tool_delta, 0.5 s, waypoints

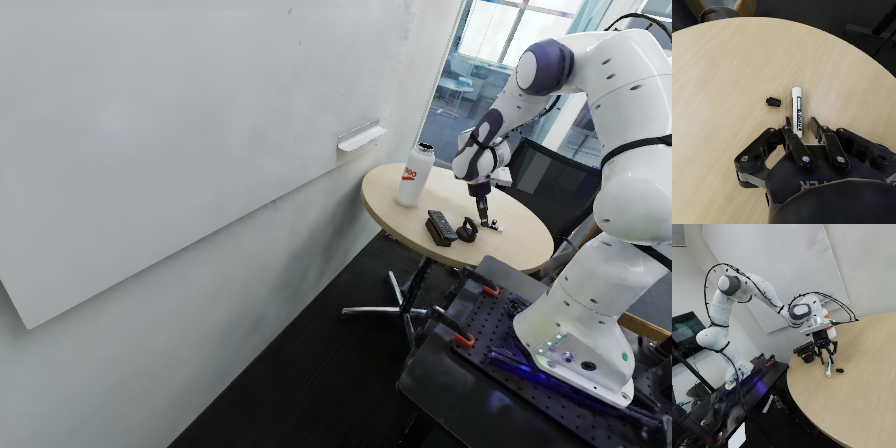R 670 556 1009, 49 85 -17, -34 0 -94, 39. Camera 581, 11 55 83, 98 -19 0

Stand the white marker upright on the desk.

R493497503499498501501
